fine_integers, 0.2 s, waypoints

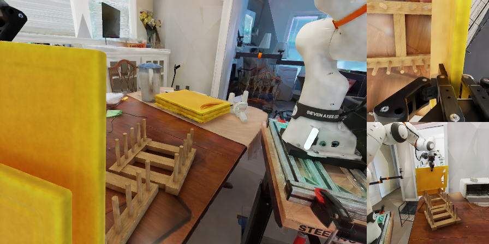R 547 543 371, -1 19 -98, 1 98 19, 13. Camera 258 657 420, 25 -88 -41, -95 -30 7
54681,54340,37063,-77,-31160,-3054,1256

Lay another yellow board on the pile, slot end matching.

54093,53219,41571,-177,-31199,-3255,49
